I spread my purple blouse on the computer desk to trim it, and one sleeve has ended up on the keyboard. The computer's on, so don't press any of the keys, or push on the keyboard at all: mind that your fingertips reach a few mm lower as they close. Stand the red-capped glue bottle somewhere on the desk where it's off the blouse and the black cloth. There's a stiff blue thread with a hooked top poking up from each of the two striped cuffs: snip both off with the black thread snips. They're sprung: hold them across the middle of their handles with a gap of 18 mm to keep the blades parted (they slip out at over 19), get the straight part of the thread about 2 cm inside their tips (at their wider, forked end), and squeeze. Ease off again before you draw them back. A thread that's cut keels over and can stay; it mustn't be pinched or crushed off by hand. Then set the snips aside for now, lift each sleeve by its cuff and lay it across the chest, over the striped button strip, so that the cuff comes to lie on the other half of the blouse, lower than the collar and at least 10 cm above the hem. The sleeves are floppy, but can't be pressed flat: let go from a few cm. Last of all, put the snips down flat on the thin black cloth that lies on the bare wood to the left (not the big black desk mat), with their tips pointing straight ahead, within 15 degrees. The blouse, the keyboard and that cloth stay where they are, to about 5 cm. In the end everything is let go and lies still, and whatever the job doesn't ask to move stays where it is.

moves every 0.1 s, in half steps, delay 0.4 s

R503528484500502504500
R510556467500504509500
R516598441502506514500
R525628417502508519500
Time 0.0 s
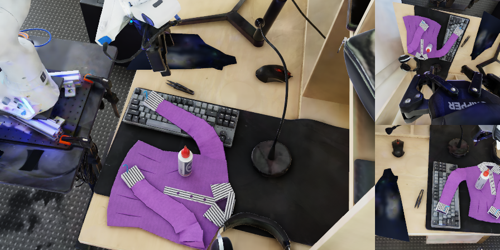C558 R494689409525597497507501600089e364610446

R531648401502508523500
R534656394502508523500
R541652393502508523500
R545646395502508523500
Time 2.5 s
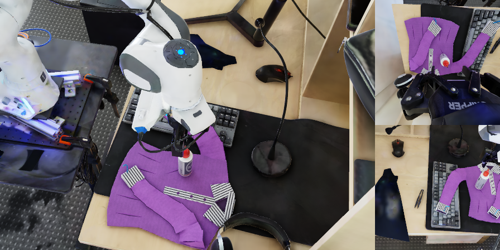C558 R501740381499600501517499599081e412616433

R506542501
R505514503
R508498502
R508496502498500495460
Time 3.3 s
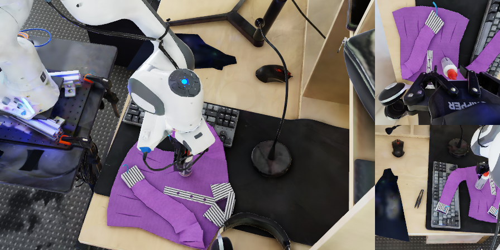C558 R501758380498600501517499599069e422621430

R494498504500502500479
R494498504500502500479
R494498504500502500479
R495498502
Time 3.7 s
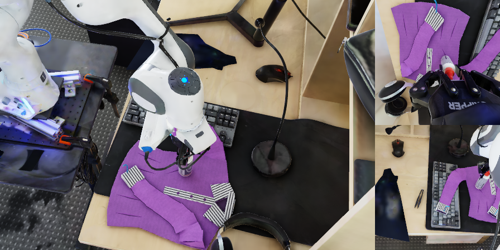C558 R502758381500600500516500599041e422621430

R496498503
hold
hold
hold
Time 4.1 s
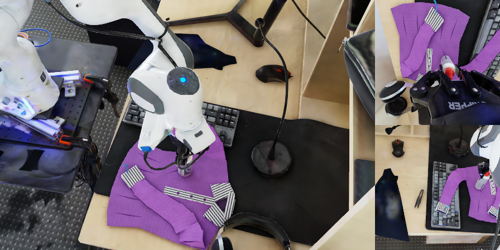C558 R502758381500600500516500599041e422621430

hold
hold
hold
R501472498
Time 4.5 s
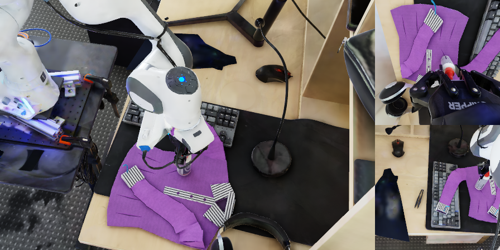C558 R501758381500600500517500599041e421620430

R501446498
R501426498
R496414500
R494434499
R492458498
R491484496
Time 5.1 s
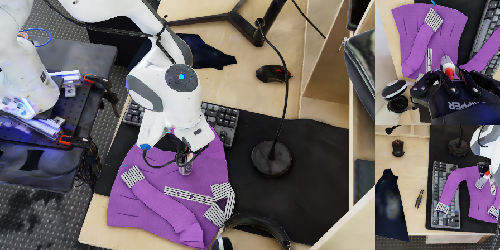C558 R502753381502600500517500599041e419619431

R492500494499498506490
R492506494499498506490
R492506494499500506490
R494504495
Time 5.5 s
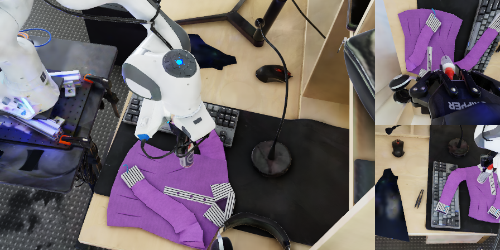C558 R503744382503600500517499599041e414616432

R498504495
R504502497
R507502499
R507502499
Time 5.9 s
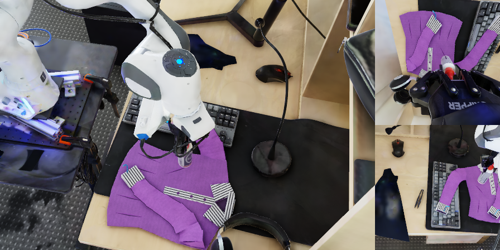C558 R501745381501600500517500599041e413616432

R507502499
R504502497
hold
hold
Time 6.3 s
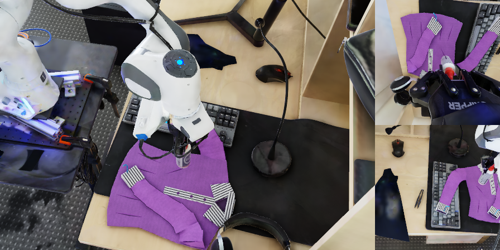C558 R501745381500600500517500599041e414616432

hold
hold
hold
R508484529
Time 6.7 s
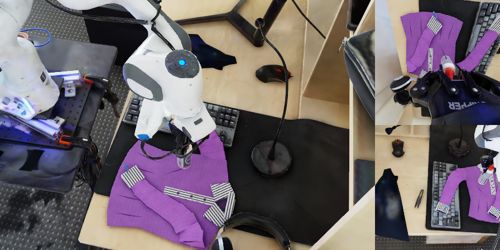C558 R502745381500600500517500599041e414617433

R517470555
R532452598
R542440632
R548442657501504498490
R547448668501508498490
R547466672501510498490
